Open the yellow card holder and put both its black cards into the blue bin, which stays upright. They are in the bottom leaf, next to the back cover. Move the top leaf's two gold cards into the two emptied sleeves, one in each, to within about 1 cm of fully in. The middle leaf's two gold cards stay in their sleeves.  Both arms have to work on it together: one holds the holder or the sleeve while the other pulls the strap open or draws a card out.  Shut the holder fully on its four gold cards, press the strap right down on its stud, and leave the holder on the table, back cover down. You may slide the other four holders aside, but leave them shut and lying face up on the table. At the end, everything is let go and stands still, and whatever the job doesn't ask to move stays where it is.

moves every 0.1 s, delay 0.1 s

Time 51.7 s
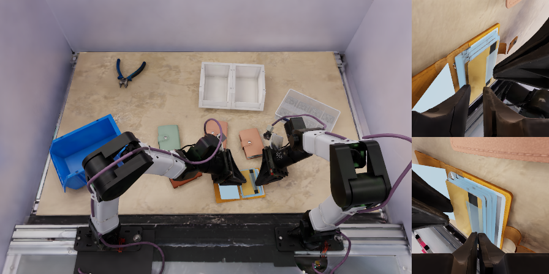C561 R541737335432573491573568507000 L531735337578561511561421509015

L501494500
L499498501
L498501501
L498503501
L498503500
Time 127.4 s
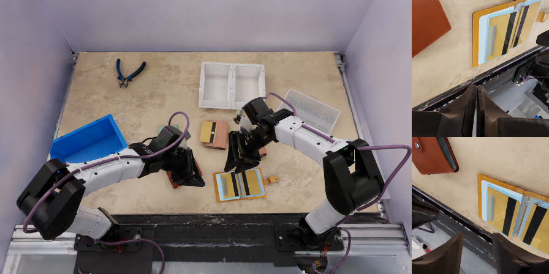C561 R520724341442581491581559508032 L500726331564576508576435510000

R517510489500498514492 L530513503501501499500
R511504491503496516492 L528509506
R512504490503496517494 L530509507502500498500
R509502492503496513500 L523507506
R506503491503496513495 L516509505
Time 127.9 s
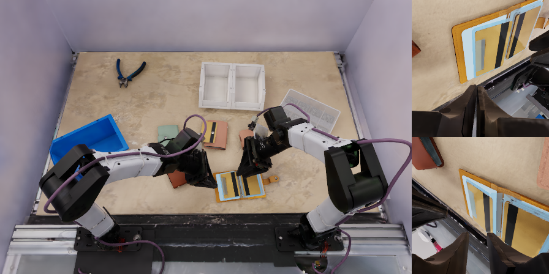C561 R528729340431572490572569502021 L509731332564577506577436508000

R504504490503495512495 L512509504
R506508489501496512500 L512511503
R505507490501497509500 L510510501
R499508490500497507500 L508506501
R495508490500497505500 L506502502
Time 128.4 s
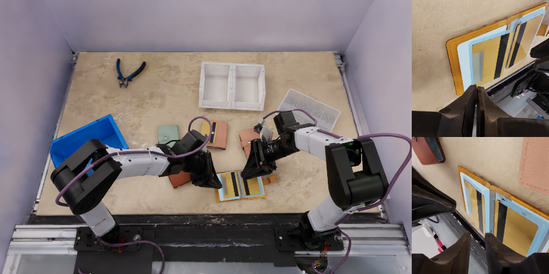C561 R530731339424564491564577504017 L513734333563577507577436508000

R493508491500497504500 L505501501
R493509490500498503500 L504502500
R493509490499498502500 L503502500
R494506490498498502500 L502502500
R495504491498498502500
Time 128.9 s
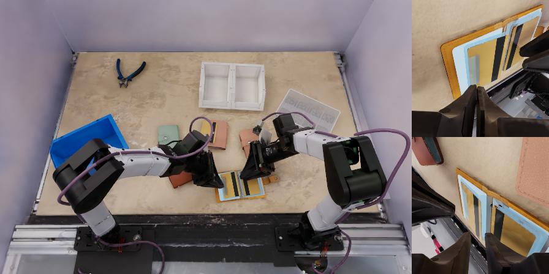C561 R529733339423563492562578507017 L514734333565576508576435508000

R497502491497499502500
R497501490497499502500
R498501490497499501500
R498501489497499501500
R498501490497499501500
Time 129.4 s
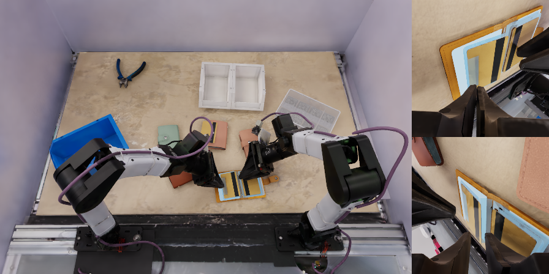C561 R529734339422562492562578507017 L514735333565576508575435508000

R499501493
R499499497
hold
hold
hold
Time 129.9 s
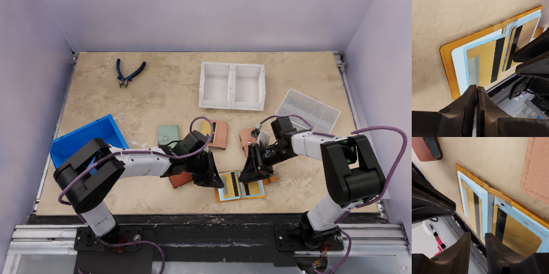C561 R528734337422561489561579505017 L514735333565576508575435508000

R498501499501499500500 L500504497
R496502498 L501506496500499500500
R496502498501498500500 L501507496
R496502499 L501509496
R496503500501498500500 L498512495
R496503500 L497513495
R498503500 L495514494
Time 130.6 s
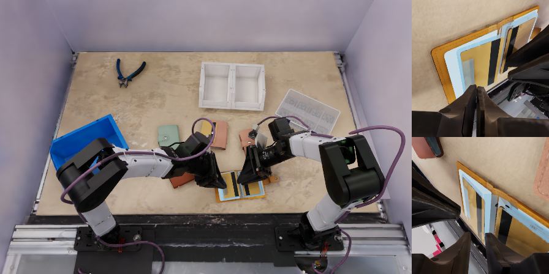C561 R527734335422561488561579507017 L516735333566575509575434507000

R499503501 L493515495
R500503501 L493513495
R500503501 L493511495
R500503500 L493509495
R501502500 L493508496
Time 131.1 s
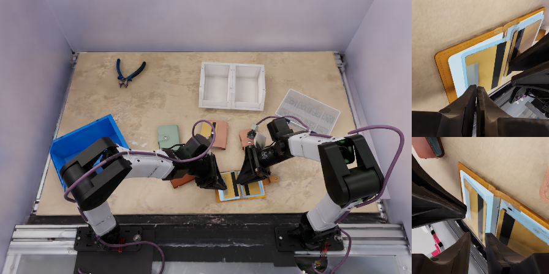C561 R526734335422561488561579508017 L517737333566575509574434508000

L493508495
L493509495
L493508495
L496505498
L495505497
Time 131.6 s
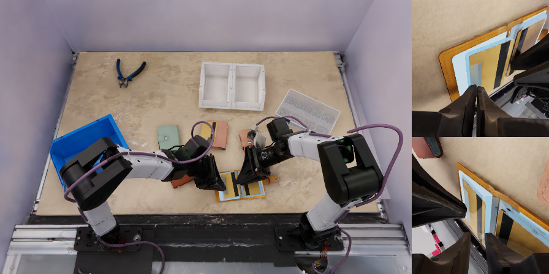C561 R526735335422561487561579508017 L516738332566575509574433508000

L495505497
L495504497
L495504497
L495504497498499503500
L495504498
R499502500 L495504498
R498504500 L496504497
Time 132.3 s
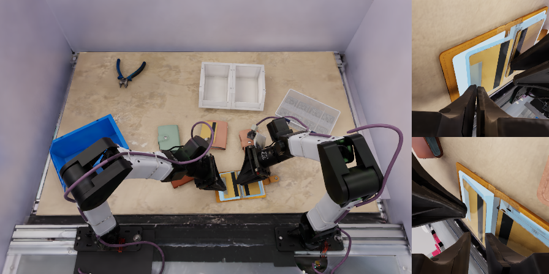C561 R526735335422561487561579508017 L516738332566574509574433508000

R498505500 L496504497
R497505501 L496503497
R496504500 L497502498
R495504500 L497502498
R496503501 L498502498
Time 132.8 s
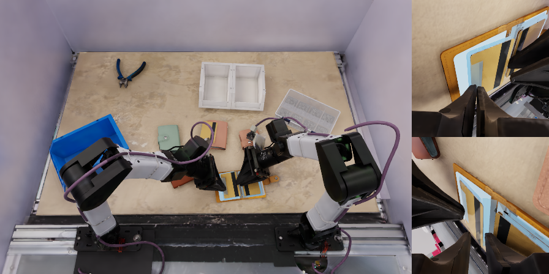C561 R526736335422561487561579507017 L516738332566575509574433509000

R497502501 L498502499
R498502502 L499502499
R499501501 L499502499
L499502499
L499502499
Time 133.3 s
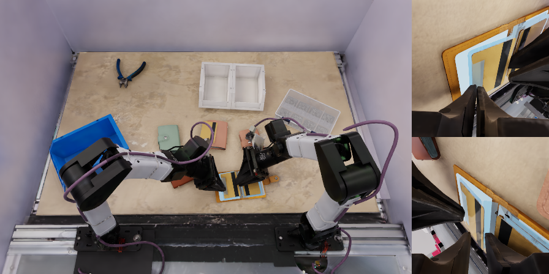C561 R525736335422561487560579507017 L516738332566575509574434509000

L499502499
L499502499
L499502499
L499502499
L499502499
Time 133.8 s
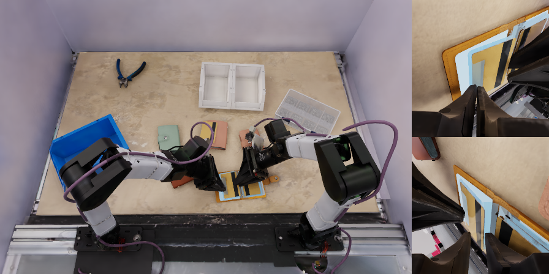C561 R525737335422561487560579507017 L516738332566575509574434510000

R499499501 L499502499
R498498500 L499502499
R497495500500500501500 L499502499
R497493501500500503500 L499502499
R497489501499500507500 L499502499
R496486501499500510500 L499502499
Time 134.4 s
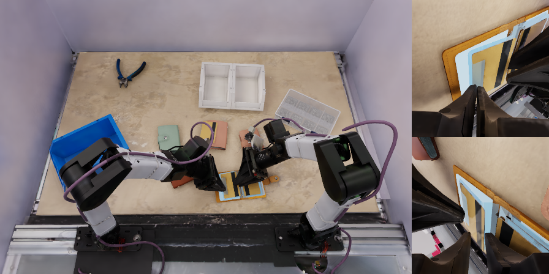C561 R525737335422561487561579507017 L516738332566575509574434510000

R496484501499500512500 L499502499
R494483500499499513500 L499502499
R495486500499499511492 L499502499
R497489500499499509492 L499502500
R498492500500499508486 L499502500
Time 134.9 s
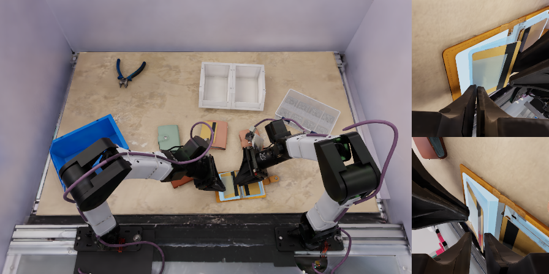C561 R524735335419557487557582506011 L515738332566575509574434510000

R499495500500499508492 L500502500
R499495500500499507500 L500502500
R499496500499499506500 L500502500
R499496500500499505500
R499496500500499504500 L500502500
